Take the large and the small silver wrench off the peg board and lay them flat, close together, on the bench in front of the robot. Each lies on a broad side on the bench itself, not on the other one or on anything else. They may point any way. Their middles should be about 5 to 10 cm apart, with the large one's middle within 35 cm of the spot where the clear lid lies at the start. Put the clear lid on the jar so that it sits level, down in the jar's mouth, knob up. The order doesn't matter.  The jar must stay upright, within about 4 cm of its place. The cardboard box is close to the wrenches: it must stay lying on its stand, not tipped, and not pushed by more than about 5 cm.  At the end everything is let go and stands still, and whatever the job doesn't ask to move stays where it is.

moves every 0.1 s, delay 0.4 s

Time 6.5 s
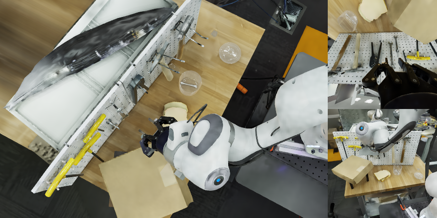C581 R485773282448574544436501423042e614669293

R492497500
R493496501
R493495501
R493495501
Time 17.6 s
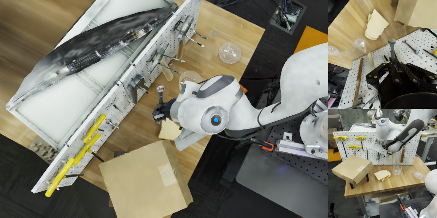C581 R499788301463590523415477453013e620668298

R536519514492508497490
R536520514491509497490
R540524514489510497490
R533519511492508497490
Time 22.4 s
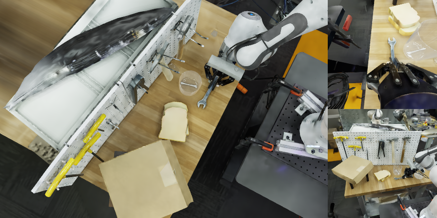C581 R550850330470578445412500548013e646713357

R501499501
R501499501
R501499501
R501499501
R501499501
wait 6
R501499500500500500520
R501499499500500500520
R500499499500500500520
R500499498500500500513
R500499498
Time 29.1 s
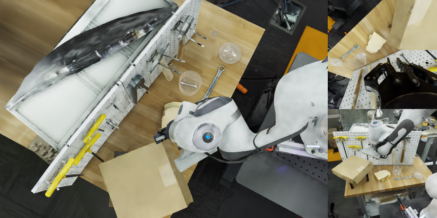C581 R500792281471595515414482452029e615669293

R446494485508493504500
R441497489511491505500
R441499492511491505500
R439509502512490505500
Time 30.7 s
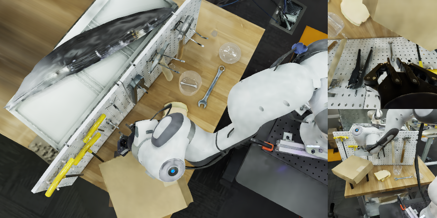C581 R467794281457582537435500424029e592684294

R474517504502497503500
R475518505502497503500
R476516504502497503500
R477514502502497503500
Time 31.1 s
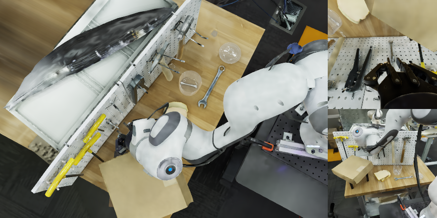C581 R465796283456582537436501423029e590686294

R479511501502497503500
R480510501502497503500
R480509501502497503500
R480509501502497503500
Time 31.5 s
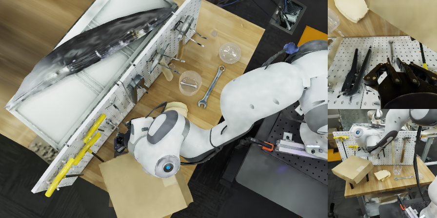C581 R463798284456582537436500423029e588688295

R483510501502498503500
R486508500
R491505500
R496500500
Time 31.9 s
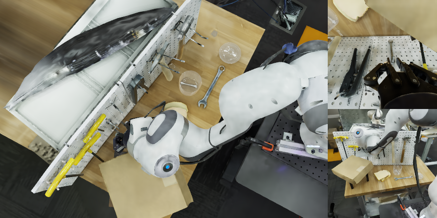C581 R462798284455581537437501422029e588689295

R499496500
R502495501
R503496501
R504497500
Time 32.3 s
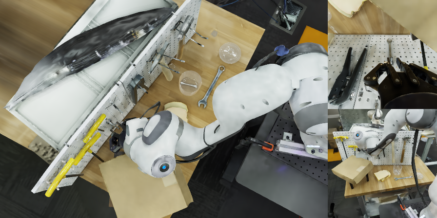C581 R458802284453580537439501421029e585692295

R504497500
R504497500
R504497501
R505498501
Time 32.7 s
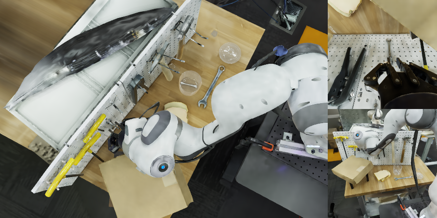C581 R457801284453580537438500421029e584693295

R505499501
R505500501
R505501501
R504501501
R502501501
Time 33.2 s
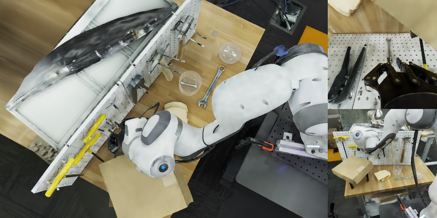C581 R457800284452580537438500421029e584693295

hold
hold
hold
hold
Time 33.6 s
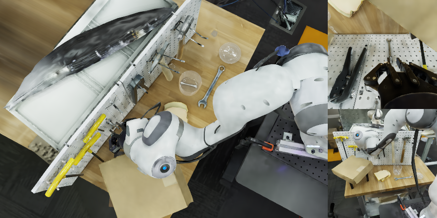C581 R458801284452580537438500421029e585692294

hold
R496508504
R493514507
R492516507
R489519505
R487520502
R485519501
R483517500
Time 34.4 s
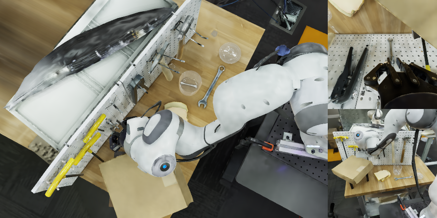C581 R458801286453579538438501422029e585692295

R482514499
R481513499
R481512500
R480512501
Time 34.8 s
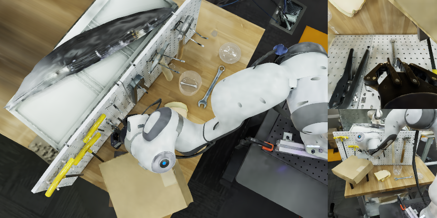C581 R459805288454580539438502422029e584694295

R481511499
R483510498
R485508497
R486507496
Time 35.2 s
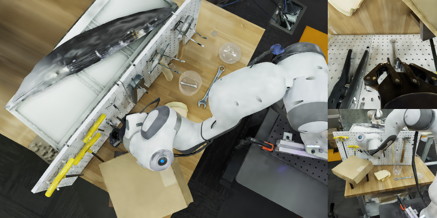C581 R457807289454580538437501422029e583695296

R486506496
R488506497
R490505499
R494503500
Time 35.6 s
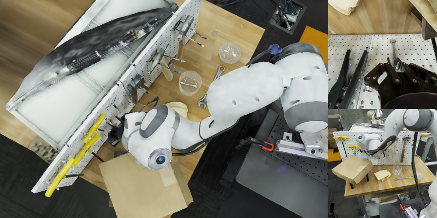C581 R456808290454580538437501422029e582697296

R498500500
R500498501
R500496502
R501496502
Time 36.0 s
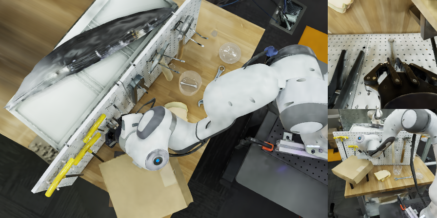C581 R453810289453580538438500422029e580699296

R501496502500500499471
R501496502500500500471
R501496502500500500471
R501496502500500500486
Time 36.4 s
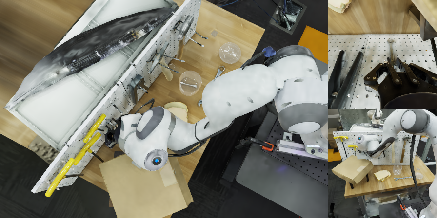C581 R453811288453580537438500422029e579700296

R501496502500500500487
R501496502500500500487
R501496502
R501496502
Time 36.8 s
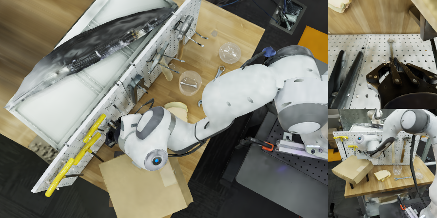C581 R453811288453580537438500421012e579700296

R501496502
R501496502
R501496502
R501496502
R501496502
R501496502
R501496502
R501496502
R501496502
R501496502
R503496499
R505497496
R509498493
R513499490
R518499487
R522499484
R527499481
R531500478
R534500476
R536500475
R536501475
R535502476
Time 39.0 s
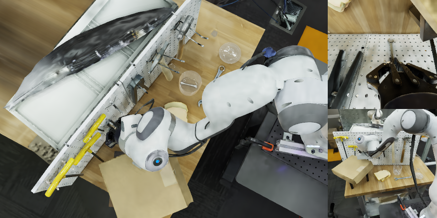C581 R453811288452579538439500421012e579700296

R532503478
R528500481
R524498483
R522498487
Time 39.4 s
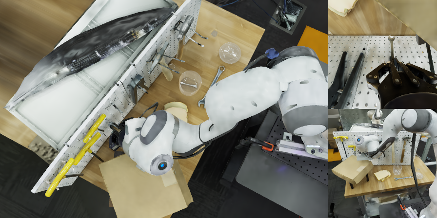C581 R456810285452579538439501421012e581697294

R519499490
R517499492
R516498493
R516498493
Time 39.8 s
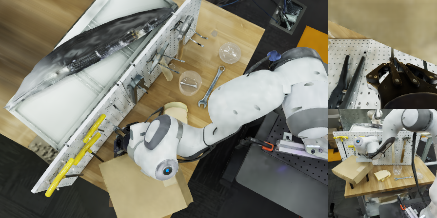C581 R460811282452580537439501421012e582696293

R516498493
R514498494
R511497497
R507497500
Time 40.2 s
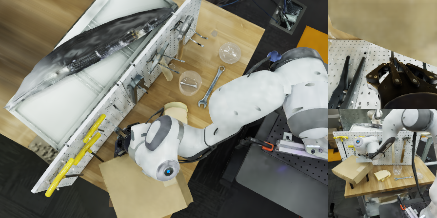C581 R461811281452580537439501421012e582695293

R503498504
R500500504
R498502504
R498503504
